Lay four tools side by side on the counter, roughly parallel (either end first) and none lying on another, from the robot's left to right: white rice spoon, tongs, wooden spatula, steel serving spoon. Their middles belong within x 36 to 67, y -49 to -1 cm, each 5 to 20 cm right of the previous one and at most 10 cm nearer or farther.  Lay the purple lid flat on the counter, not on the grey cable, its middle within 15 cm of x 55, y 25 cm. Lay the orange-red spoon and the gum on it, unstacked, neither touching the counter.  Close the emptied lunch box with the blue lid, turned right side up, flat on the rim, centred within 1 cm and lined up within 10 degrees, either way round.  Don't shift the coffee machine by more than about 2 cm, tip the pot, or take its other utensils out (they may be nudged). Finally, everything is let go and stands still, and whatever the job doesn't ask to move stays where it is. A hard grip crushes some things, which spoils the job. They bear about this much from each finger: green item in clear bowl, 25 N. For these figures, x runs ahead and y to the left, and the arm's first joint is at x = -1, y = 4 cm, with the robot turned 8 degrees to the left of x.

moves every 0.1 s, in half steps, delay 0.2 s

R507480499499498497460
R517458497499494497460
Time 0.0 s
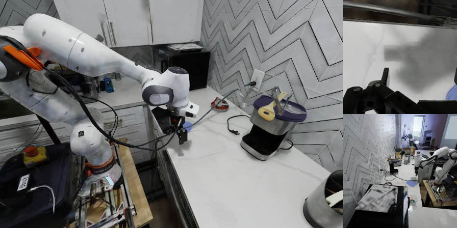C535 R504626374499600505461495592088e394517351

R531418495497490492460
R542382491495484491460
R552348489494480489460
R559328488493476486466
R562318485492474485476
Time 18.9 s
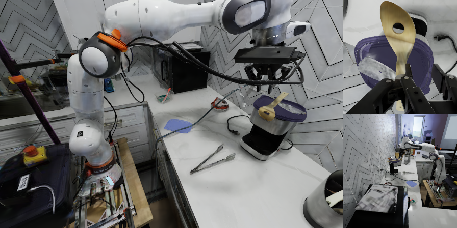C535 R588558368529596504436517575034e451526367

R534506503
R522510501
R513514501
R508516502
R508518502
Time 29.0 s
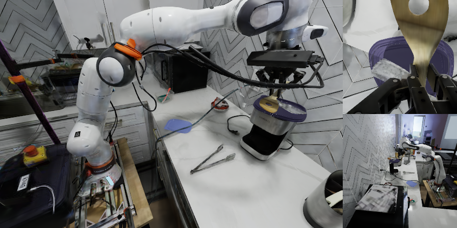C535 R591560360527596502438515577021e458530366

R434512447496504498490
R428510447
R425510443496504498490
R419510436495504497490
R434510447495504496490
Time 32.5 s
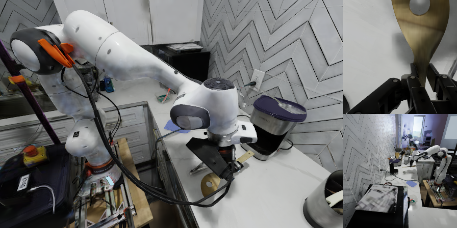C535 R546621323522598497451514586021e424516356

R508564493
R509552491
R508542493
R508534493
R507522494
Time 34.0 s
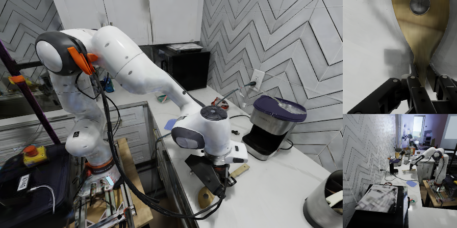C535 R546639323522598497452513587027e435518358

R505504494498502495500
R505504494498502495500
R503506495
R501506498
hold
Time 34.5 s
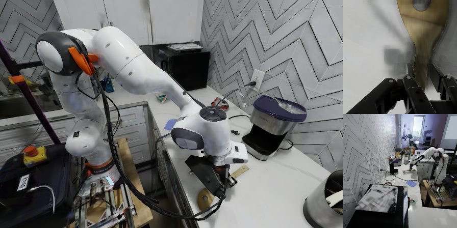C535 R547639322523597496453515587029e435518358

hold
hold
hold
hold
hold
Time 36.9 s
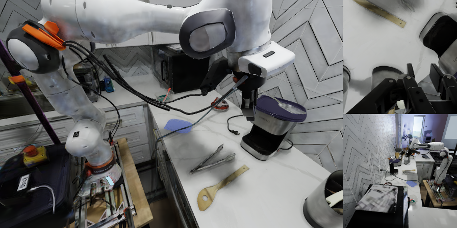C535 R565563342536593507554473580029e424516358

R644490617528580506500
R642488617527578504500
R636486611525574503500
R629486606525572503500
R608488585520560505500
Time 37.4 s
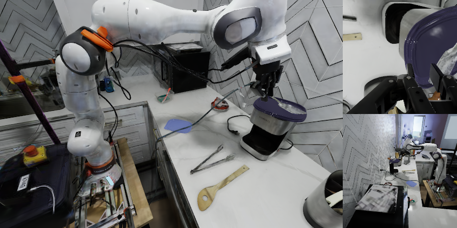C535 R591561366541591507582460541029e445523365

R591490569517552506500
R566492544511538505500
R550494525509530504500
R527496508505522504500
R511496494505516504500
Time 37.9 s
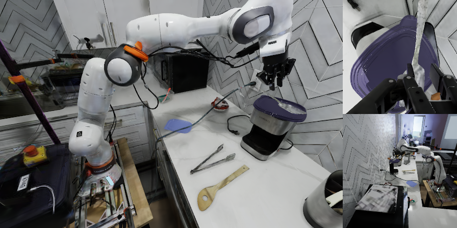C535 R607560382543590505589457513029e463534371

R502496486502512505500
R494498484502510505500
R492500483501508507500
R492502485503508508500
R494502489502506505500
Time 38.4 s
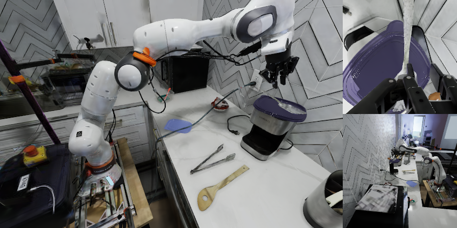C535 R609559382543590504590457510029e467539372

R499502493
hold
R498502504
R498500504
R497500503
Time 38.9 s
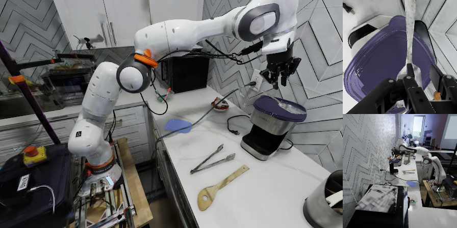C535 R609560380541591503591459507029e469540371

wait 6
R504510502
R509520504
R519542507
R527554508500500500500
R531554505
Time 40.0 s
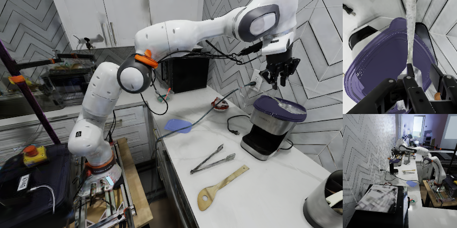C535 R609561381540591504591460507029e469541372

R529552505500500500500
R522544504
R519536502500500500500
R516530503
R514526502
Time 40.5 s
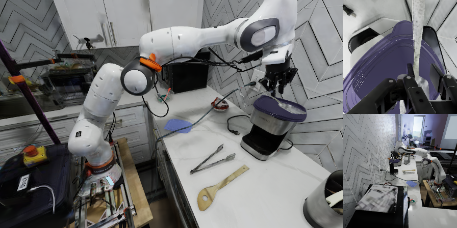C535 R612570382538592504592462507029e471543372

R513524501500500500500
R511524501
R511522501
R510522502
R510516502
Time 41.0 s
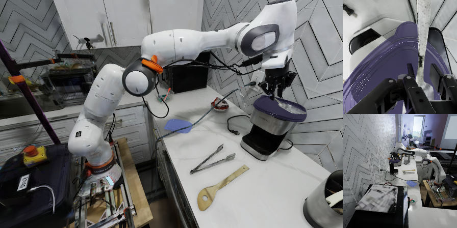C535 R612574382537593503593463507029e472544372

R510510502
R510506502
R510504502
R510504502
R510504502
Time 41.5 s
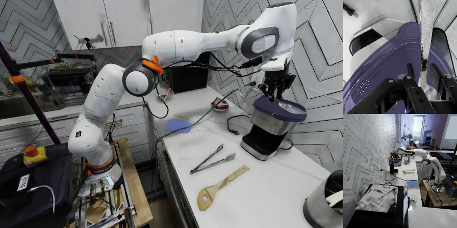C535 R612575382536593503593464507029e472544372

R507504503
R505504503
R502504501
R500504500
R500504500
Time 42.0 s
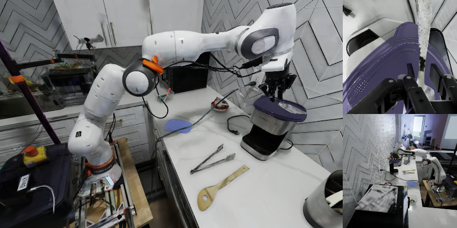C535 R613575382538593504592462507029e472544372

R498504499
R498504499
R498504499
R498504499
R498504499
R498504499
R498504499501498503471
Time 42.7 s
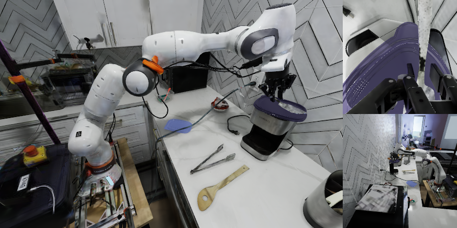C535 R613575382538592504592462507029e472544373

R498504499501498503471
R498504499499498502474
R499500497499498502483
R497502497498500504492
R495506496
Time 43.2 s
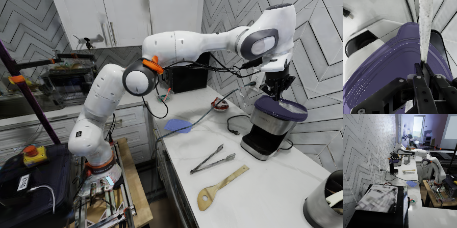C535 R614575383539592504592461507001e472544373

R495506496
R495504496
R495504496
R497504497
R497504497
R497504497
R497504497
R497504497
R497504497
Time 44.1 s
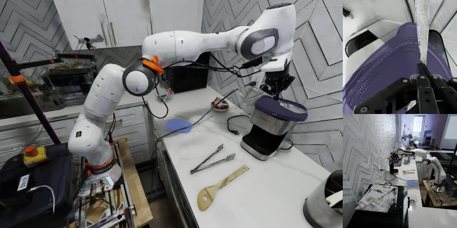C535 R614575383538592504592462507001e472544373

R497504497
R497504497
R497504497
R497504497
R497504497
R497500497
R497496497
R498498504497494503518
R502498510496490505518
R505498518495486502515
R510496520496486500506e523528502
R513496524495484497500
R511496523496488498500
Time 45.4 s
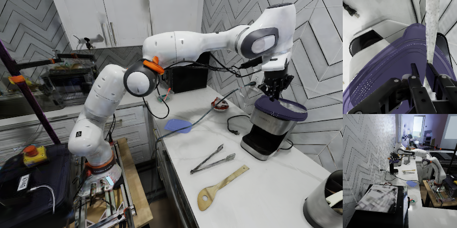C535 R612576384536593504592464513019e473545373

R509498519498492499500
R507502514
R507504510
R505506509499498502500e516522499
R505508509e516520499
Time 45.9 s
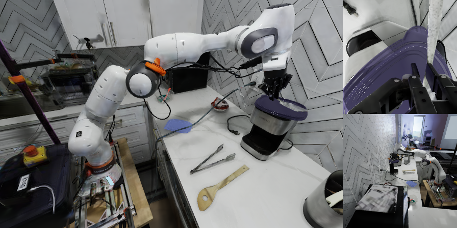C535 R613576385536593504592464517018e474546373

R505508509
R506508507
R504508506
R504508506
R504508506
R504508506
R504508506
R504508506
R504508506
R504496506500498500500
R504484506501498498500
R504474506502498496500
R505464504501500494500
R505466504
R505466503
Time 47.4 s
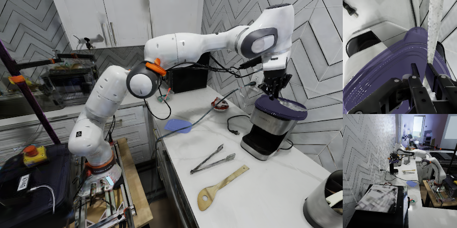C535 R613576386536593504591464518018e474546373

R505468503
R505470503
R504470502
R504472502
R504476502
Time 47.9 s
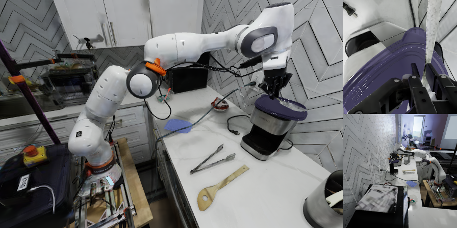C535 R613575386537593504591463518018e474546373

R503484499
R500494496
R500500496
R500504496
R501504498
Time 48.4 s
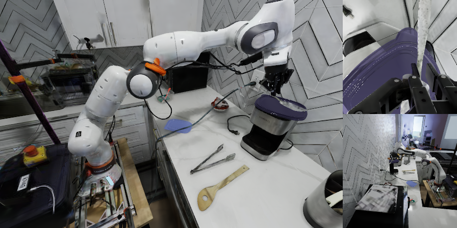C535 R614571387539592505590461518018e474547373

hold
hold
hold
hold
hold
